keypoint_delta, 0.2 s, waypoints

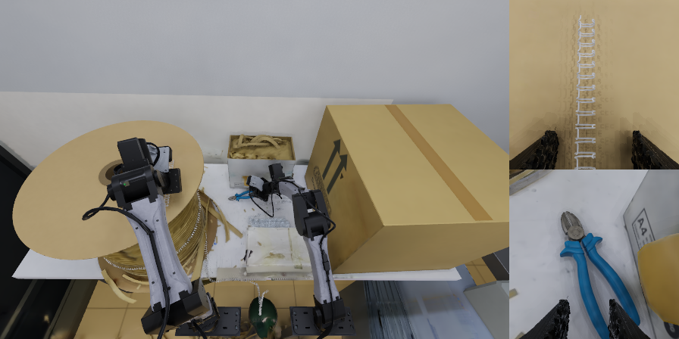R 5 889 597, -71 67 23, 18 -15 97, 28. L -245 520 388, -7 77 64, 99 -2 13, 49. Camera 959, 2 76 64, 100 -2 0

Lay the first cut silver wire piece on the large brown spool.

R486519503501501504499502496 L498495504498497506488494503
